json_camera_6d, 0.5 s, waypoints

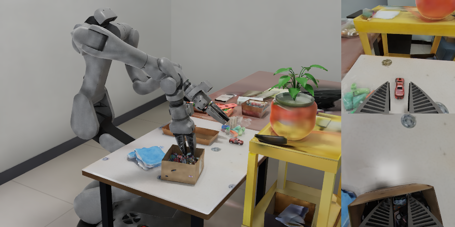R 79 169 1733, 22 88 43, 88 1 -47, 26. L 263 33 1975, 73 66 -16, -46 30 -83, 37. Camera 818, 0 -94 -34
{"right": {"position": [0.079, 0.169, 1.733], "rotation": [0.422, -0.483, 0.767, 0.880, 0.015, -0.475], "gripper": 0.026}, "left": {"position": [0.263, 0.033, 1.975], "rotation": [0.503, -0.684, -0.529, -0.463, 0.304, -0.833], "gripper": 0.037}}

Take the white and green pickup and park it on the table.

{"right": {"position": [0.079, 0.167, 1.734], "rotation": [0.422, -0.486, 0.766, 0.880, 0.015, -0.475], "gripper": 0.018}, "left": {"position": [0.263, 0.032, 1.975], "rotation": [0.503, -0.684, -0.529, -0.464, 0.303, -0.833], "gripper": 0.038}}
